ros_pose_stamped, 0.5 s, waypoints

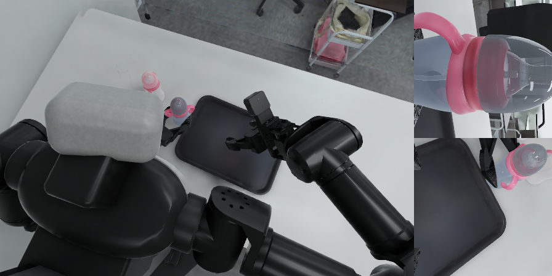R 295 -208 228, 27 44 -86, 81 -59 -5, 85. L 361 17 69, 92 -31 -23, -33 -94 -5, 56. Camera 30 -186 986, 27 9 -96, 32 -95 0
right_pose: {position: {x: 0.2951, y: -0.2079, z: 0.2281}, orientation: {x: -0.862, y: -0.432, z: -0.225, w: 0.142}}
right_gripper: {position: 0.0855}
left_pose: {position: {x: 0.3614, y: 0.0172, z: 0.0694}, orientation: {x: 0.770, y: -0.147, z: 0.615, w: 0.087}}
left_gripper: {position: 0.0559}

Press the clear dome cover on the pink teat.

right_pose: {position: {x: 0.2932, y: -0.2086, z: 0.2261}, orientation: {x: -0.864, y: -0.428, z: -0.225, w: 0.139}}
right_gripper: {position: 0.0853}
left_pose: {position: {x: 0.3759, y: 0.0431, z: 0.0574}, orientation: {x: 0.789, y: -0.065, z: 0.609, w: 0.058}}
left_gripper: {position: 0.0180}
